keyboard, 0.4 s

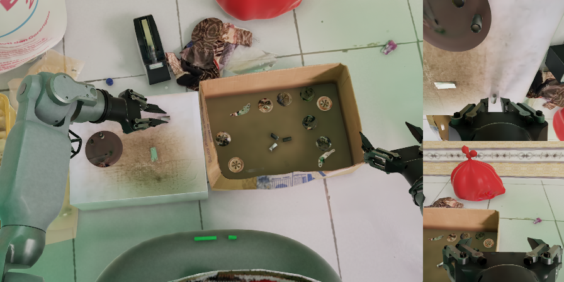R 350 1027 298, -20 59 78, 97 4 23, 97. L -108 1127 353, 65 75 11, -17 0 99, 21. Camera 1253, 0 97 26, 100 0 0

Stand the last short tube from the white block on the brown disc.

L> x21
